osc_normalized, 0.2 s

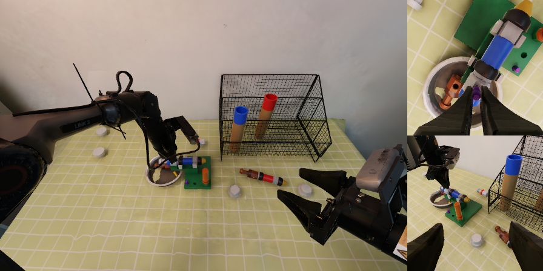R 180 -148 238, 72 59 -37, 63 -78 -3, 69. L 352 137 104, 8 -14 -99, -86 -51 0, 7. Camera 20 22 548, 69 2 -73, 1 -100 -2

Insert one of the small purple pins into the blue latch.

[0.000, 0.000, 0.000, 0.000, 0.000, 0.000, -0.39, -0.003, 0.002, -0.004, 0.000, 0.000, 0.000, 1.00]
